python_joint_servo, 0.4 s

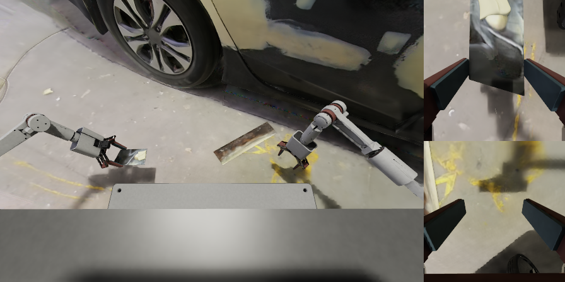R joints 133 -55 -142 -88 53 94 88, 457 -327 143, 1 0 -100, -76 -65 -1, 76. L joints -90 -44 117 -109 -66 71 64, 455 371 191, 1 -50 -87, -100 0 -1, 71. Torso joints 13. Base. Camera 115 1 958, 48 0 -88, 0 -100 0
right.servo_j([2.327, -0.959, -2.470, -1.531, 0.924, 1.637, 1.535])
right.gripper.move(0.076)
left.servo_j([-1.576, -0.776, 2.034, -1.896, -1.159, 1.232, 1.113])
left.gripper.move(0.071)
torso.move(0.013)
base.move(0.000, 0.000, 0.000)

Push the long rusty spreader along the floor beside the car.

right.gripper.move(0.078)
left.gripper.move(0.030)
base.move(0.013, 0.013, -0.031)
